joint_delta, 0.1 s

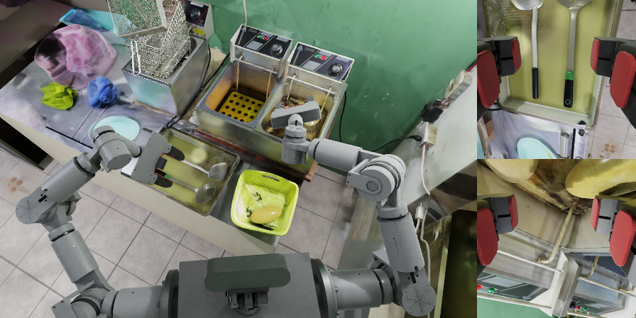R joints 31 103 -45 -63 -91 -60 73, 767 -286 259, 74 -22 -63, 4 96 -29, 106. L joints -21 61 -4 -84 -103 89 62, 515 270 190, 21 -20 -96, -82 50 -29, 106. Camera -14 12 1239, 47 -2 -88, -7 -100 -2

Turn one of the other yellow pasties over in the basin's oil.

R523481518437481482535500 L500500500500500500500501
